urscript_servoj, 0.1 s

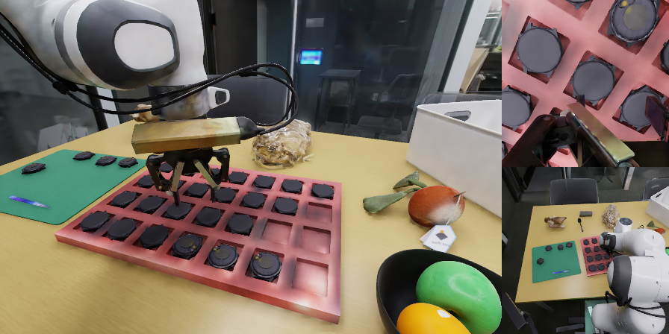R joints -9 -3 0 -146 -1 145 -47, 452 -66 54, 1 0 -100, -63 78 0, 59. Camera 156 -345 330, 78 41 -47, 46 -89 -2
servoj([-0.1489, -0.0460, -0.0015, -2.5410, -0.0200, 2.5233, -0.8178])
rq_move(75)

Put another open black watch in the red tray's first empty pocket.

servoj([-0.1049, -0.0164, 0.0408, -2.4928, -0.0291, 2.4853, -0.8286])
rq_move(73)
